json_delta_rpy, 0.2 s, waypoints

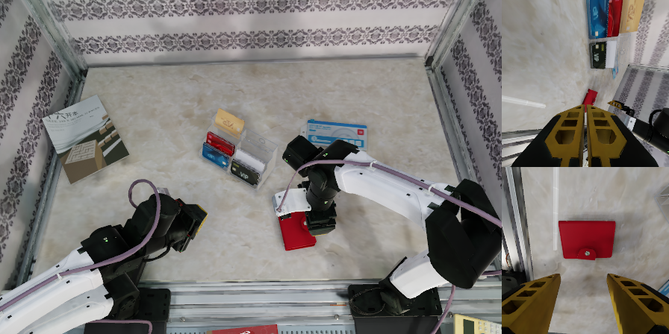R 184 -131 92, -2 7 -100, 99 15 -1, 61. L 171 122 130, 54 -53 -65, 47 -45 76, 0. Camera -159 -12 942, 49 2 -87, -1 -100 -4

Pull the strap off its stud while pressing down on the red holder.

{"right": {"position": {"x": 6.2, "y": 0.4, "z": -37.7}, "rotation": {"roll": -0.3, "pitch": 0.0, "yaw": 0.0}, "grip": 0.60}, "left": {"position": {"x": 0.5, "y": 0.0, "z": -0.3}, "rotation": {"roll": 0.2, "pitch": 0.1, "yaw": -0.1}}}
